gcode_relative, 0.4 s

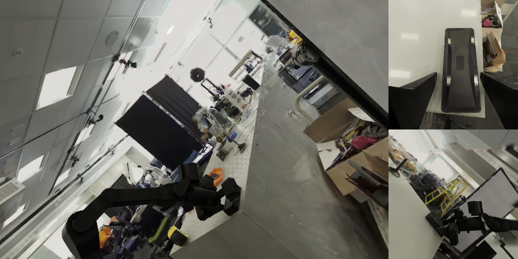R 459 159 22, 51 30 -81, 50 -87 0, 68. Camera 152 -529 342, 54 84 -7, 52 -40 -76

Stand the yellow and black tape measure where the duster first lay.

G91 G1 X-29.1 Y3.4 Z51.7 A0.1 B0.0 C2.3 S77.8
